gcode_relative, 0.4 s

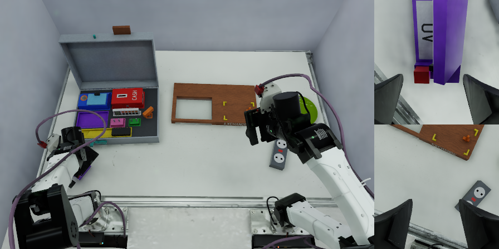R 236 -209 242, 65 26 -71, 38 -93 1, 67. L 166 394 38, 21 44 -87, 87 -49 -3, 87. Camera -166 6 976, 49 0 -87, 1 -100 0

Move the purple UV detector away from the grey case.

T1 G91 G1 X0.0 Y0.0 Z0.0 A0.0 B0.0 C0.0 S67.5
T2 G91 G1 X0.3 Y2.5 Z-10.6 A-0.1 B-0.3 C0.2 S87.5
